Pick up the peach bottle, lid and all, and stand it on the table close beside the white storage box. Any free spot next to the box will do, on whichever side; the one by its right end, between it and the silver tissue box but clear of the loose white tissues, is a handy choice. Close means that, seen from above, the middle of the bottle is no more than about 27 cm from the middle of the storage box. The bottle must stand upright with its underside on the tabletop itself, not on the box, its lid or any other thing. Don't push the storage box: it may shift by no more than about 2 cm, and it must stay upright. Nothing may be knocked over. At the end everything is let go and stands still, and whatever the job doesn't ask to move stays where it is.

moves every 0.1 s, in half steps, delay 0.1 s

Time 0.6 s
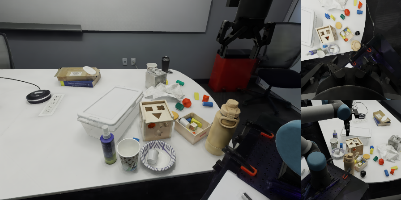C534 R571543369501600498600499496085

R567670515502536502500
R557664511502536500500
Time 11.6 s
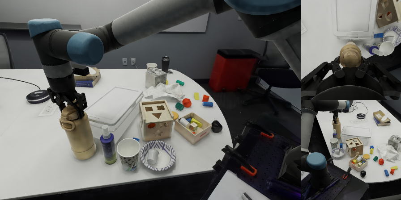C534 R433595358500600500595500468069

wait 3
R500498500
R500500500
R500500500498500500516
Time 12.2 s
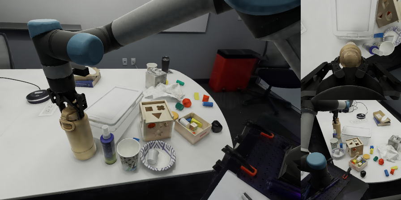C534 R433595357500600500595500468069

R500498500498500500516
R500498500498500500516
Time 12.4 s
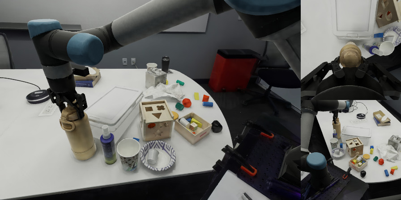C534 R433595357500600500595500468069

R500498502500500500516
R500490502500500500516
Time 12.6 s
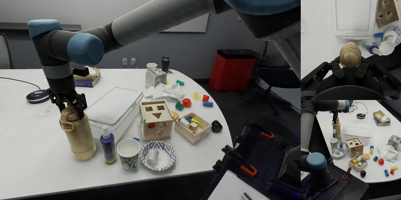C534 R433595357500600500595500468076

R501482504
R501462504
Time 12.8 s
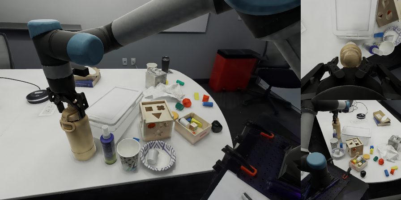C534 R433595357500600500595500468084

R499444504
R499416504
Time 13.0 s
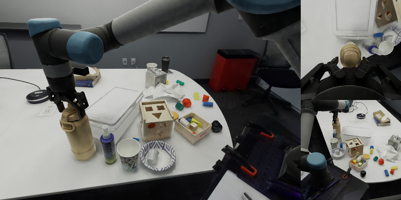C534 R433594357501600500595499468085

R497394505
R498388502
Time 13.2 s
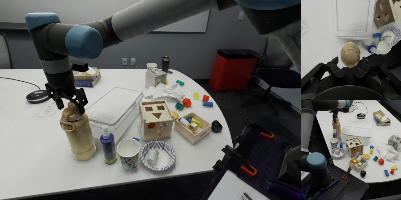C534 R433590357501600500595499468085

R498386502
R498404502
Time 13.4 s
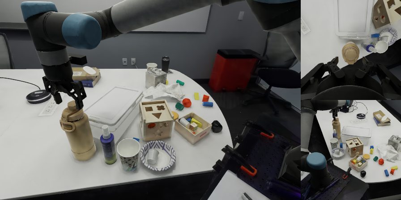C534 R433584357501600500595499468085

R498422502
R498446502
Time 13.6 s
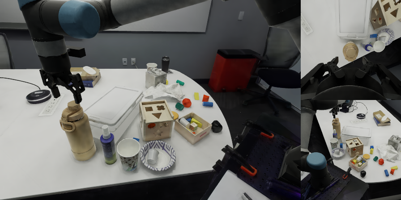C534 R433578357501600500595499468085

R498466502
R498478502
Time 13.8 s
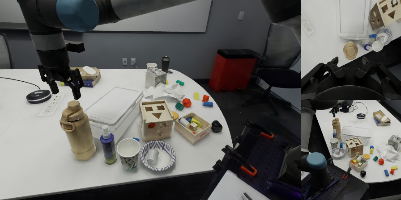C534 R433575357501600500595499468085

R498486502
R498490502
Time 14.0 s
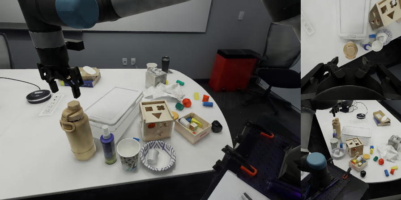C534 R433574357501600500595499468085

R498492502
R498492502
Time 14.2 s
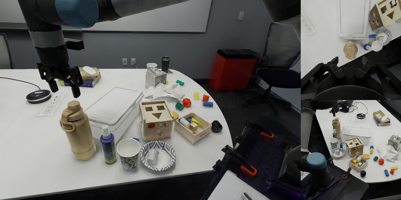C534 R433573357501600500595499468085

R498494502
R498496502
